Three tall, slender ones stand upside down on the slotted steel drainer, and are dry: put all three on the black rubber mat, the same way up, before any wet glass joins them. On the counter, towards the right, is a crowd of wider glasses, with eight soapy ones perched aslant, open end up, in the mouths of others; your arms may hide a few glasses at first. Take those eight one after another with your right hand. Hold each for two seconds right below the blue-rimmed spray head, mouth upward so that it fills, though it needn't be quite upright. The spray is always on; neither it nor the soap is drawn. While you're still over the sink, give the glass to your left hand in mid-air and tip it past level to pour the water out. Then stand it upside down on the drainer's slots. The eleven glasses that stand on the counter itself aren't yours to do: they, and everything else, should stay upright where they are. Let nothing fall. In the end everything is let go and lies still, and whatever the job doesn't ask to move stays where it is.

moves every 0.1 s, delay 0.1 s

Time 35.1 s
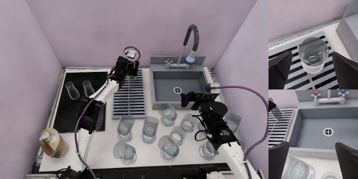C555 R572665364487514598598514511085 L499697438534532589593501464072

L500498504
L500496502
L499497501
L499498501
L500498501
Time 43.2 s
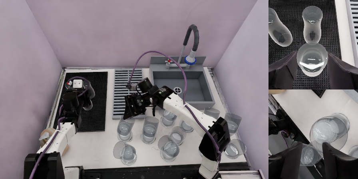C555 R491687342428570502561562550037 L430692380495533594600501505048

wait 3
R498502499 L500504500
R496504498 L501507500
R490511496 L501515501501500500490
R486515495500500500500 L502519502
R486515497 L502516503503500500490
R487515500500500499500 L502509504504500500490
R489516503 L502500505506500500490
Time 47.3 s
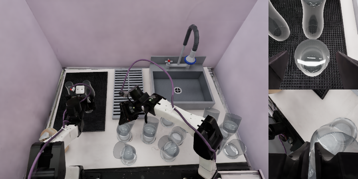C555 R483698339429570500561562549008 L429704379494533594600501506085

R497470499504499507494 L501458506506501500500
R497453498507499510494 L501443506505501500500
R499436497509499512494 L508435506503501496500
R501419495510499513494 L514438504500502492500
R500421496510499513494 L513469500496502492500
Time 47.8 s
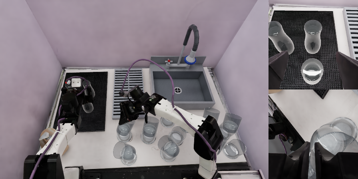C555 R483696338429570500561562550008 L430682382494522597600500506085

R502421502513499511494 L523488505493504486500
R506430506514500508494 L532497510492506480500
R512446515519501504494 L541494518493507475500
R517457525524504502494 L544490524495508473500
R517467523522504502494 L533499519495506479500
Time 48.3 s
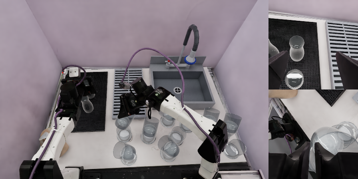C555 R483679340425566507557559557008 L439670386503521598598482501085

R521468528525505501494 L533504519493506479500
R525468533527506501494 L536503520493506478500
R523469530525506501494 L532501518494505481500
R524468534527507501494 L536500518494506479500
R524467537530507500494 L538500518493506478500
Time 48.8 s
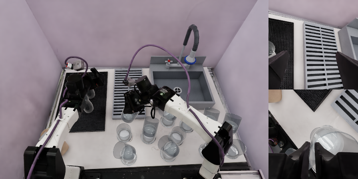C555 R490679347430569521562543565008 L451668393515523596591459496085

R520468532527506501494 L532500517494505481500
R525465536529507500494 L537501518493506480500
R528461538530507499494 L539502517492506479500
R524462534528507500494 L532501516493505482500
R530461536528507499494 L536502515492506482500
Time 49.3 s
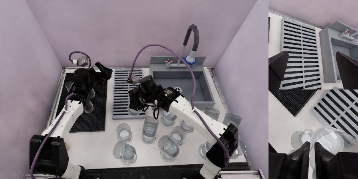C555 R498679355437568537567524570008 L463666399526523594579439493085

R534461538529507498494 L536503514491506481500
R532463535527506498494 L533501513492506483500
R537463537528507497494 L535503512491506483500
R540463537528507497494 L534505511490506483500
R543464537528507496494 L535504512490506483500
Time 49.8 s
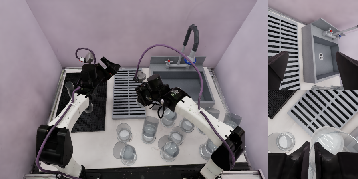C555 R508679364445566551571504570007 L475664404536522591564424493085

R547463537528507494494 L537506512489506483500
R548461536528507493494 L537508510488506483500
R549461535528507493494 L537508510488506483500
R536461527524506496494 L526509507490505487500
R536464528522506496494 L528508507490505487500
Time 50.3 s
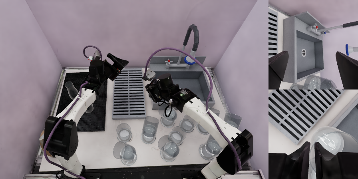C555 R524679373456563563573484566007 L488663408546522586548412497085

R536466530522505496494 L531508507488505485500
R536469530521504497494 L533506508489505485500
R537473536518504498494 L537510507488506485500
R533474540516503500494 L536512506487507486500
R528476544515501501494 L535511507487506486500
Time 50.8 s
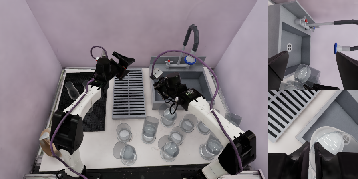C555 R537681380464562570574473562007 L498663410554522581532405504085

R526483546513501502494 L534511506487506487500
R525488547512500502494 L534512504487506487500
R525485548513500502494 L534512503487506488500
R518474541515500503494 L526513503489505491500
R520471542516500503494 L526513503489505491500
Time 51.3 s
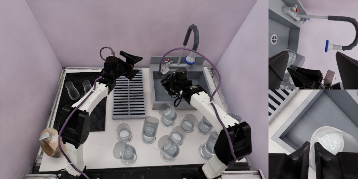C555 R549690391467565569575473561007 L510664411562521575517402513085

R522471542516500503494 L527514503488505491500
R527475545515500503494 L531514503488506489500
R524475540514501502494 L526515501489505492500
R526478539514501502494 L528517499487506491500
R524477537515499502494 L528514500487505490500
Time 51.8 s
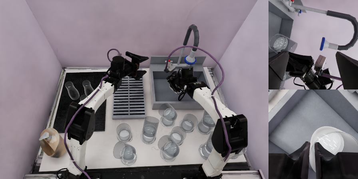C555 R559696400468565569576474559007 L519665412568522570507403523085

R525475539515499502494 L529512501487505490500
R523473537516499501494 L525514500488505492500
R519470532516499501494 L525516499488505492500
R512467528516499501494 L522516499488505493500
R508465525516498501494 L521516500489504493500
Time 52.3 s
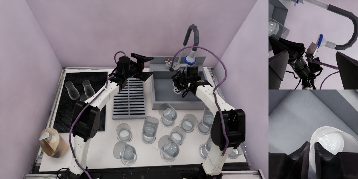C555 R567701405468565569577475559007 L528666411574521565498406533085

R508465525515499501494 L520515500490504494500
R508466524515499501494 L517515499491504495500
R509466524515500501494 L515513500492503496500
R507465522515500500494 L513512500493503497500
R506464521515500500494 L513512500493503497500
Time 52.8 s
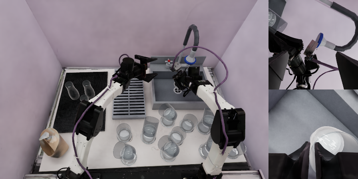C555 R568702407467564569576475560007 L533668411577521561492409541085

R505464521514500500494 L514513500493503497500
R504464521514500500494 L512516500493503498500
R504464521514500500494 L509516500494503499500
R504465519514500500494 L506516500495502500500
R504467517513500501494 L505513501496502501500
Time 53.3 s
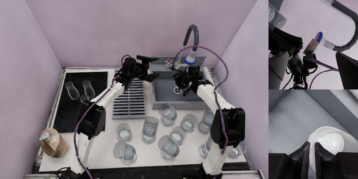C555 R568700408467563570576474559007 L535668411578520559489411545085

R504474514511500501494 L505513501497502501500
R502480509508500501494 L505513501497502501500
R500486504505500500494 L504513500497501501500
R498490501 L503512500
R498492499 L502505499
